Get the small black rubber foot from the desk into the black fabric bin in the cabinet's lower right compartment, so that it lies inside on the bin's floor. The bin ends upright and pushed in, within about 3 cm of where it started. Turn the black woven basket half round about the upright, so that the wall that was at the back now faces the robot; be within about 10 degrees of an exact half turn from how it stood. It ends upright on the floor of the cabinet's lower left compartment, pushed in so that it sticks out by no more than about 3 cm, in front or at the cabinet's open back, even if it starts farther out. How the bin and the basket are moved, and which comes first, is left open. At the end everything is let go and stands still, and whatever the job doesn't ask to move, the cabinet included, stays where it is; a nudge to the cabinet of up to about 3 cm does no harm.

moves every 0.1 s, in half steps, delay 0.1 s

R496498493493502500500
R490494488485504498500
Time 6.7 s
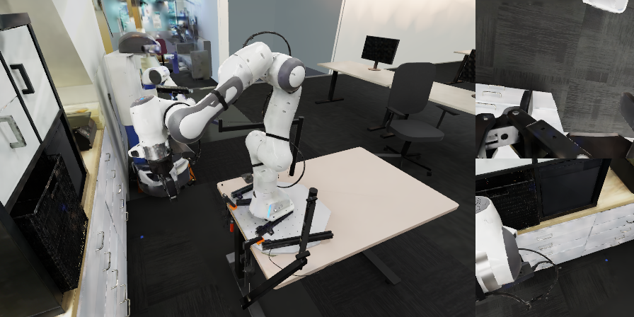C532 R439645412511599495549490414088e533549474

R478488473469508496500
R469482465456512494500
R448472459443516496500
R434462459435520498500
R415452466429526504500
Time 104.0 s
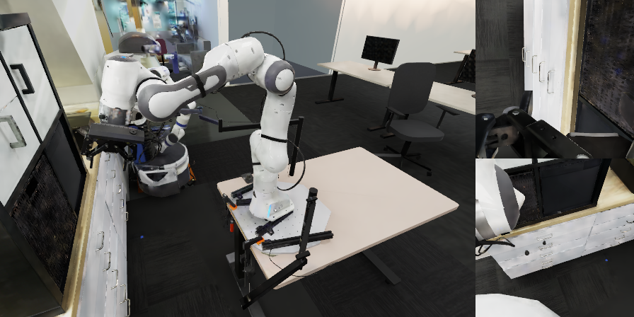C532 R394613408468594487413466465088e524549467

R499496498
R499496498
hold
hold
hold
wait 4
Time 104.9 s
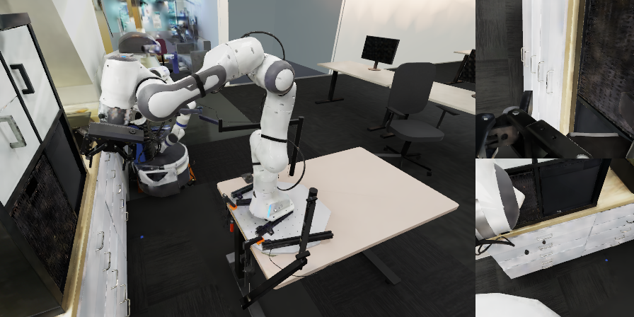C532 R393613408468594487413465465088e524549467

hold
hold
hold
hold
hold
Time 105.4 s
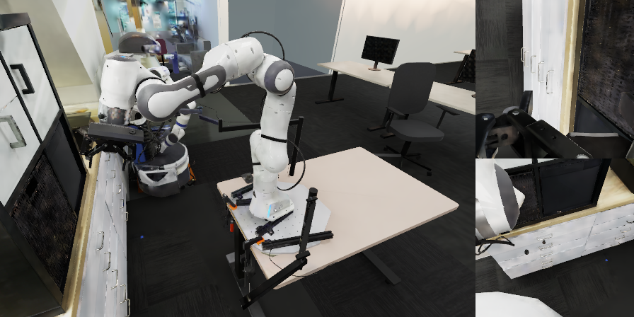C532 R393613408468594487413465465088e523549467

done
